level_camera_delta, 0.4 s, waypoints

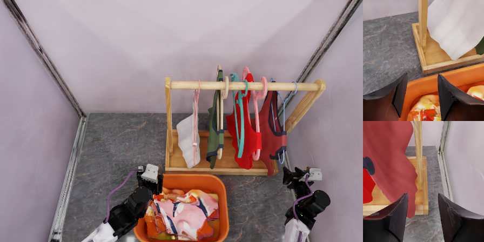R 483 957 347, 2 11 99, 100 0 -2, 45. L -92 914 312, 26 27 93, 96 0 -27, 45. Camera 1178, 1 85 52, 100 -1 0

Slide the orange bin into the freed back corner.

R497512487496497502501 L503527395469554533501
